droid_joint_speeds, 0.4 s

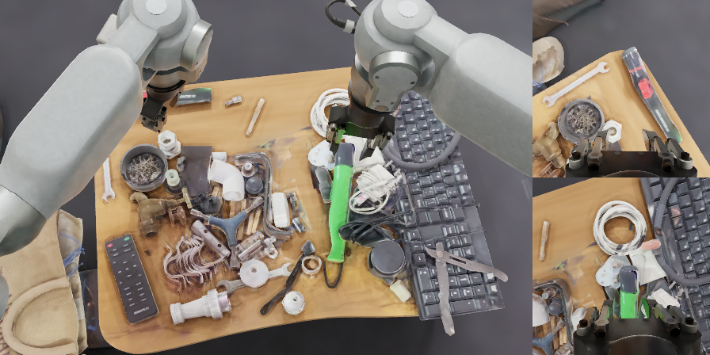R joints 11 57 -46 79 166 -31 87, 519 -127 84, -3 8 -100, -25 -97 -7, 39. L joints -8 -67 40 -64 -147 -7 -87, 620 147 80, 13 11 -99, 85 -52 5, 45. Camera 127 47 1009, 37 -5 -93, -12 -99 0

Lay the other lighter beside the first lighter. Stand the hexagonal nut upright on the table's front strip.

[0.00, 0.00, 0.00, 0.00, 0.00, 0.00, 0.00, 0.58, -0.09, 0.05, 0.21, -0.11, -0.11, 0.02, 0.00, 0.52]
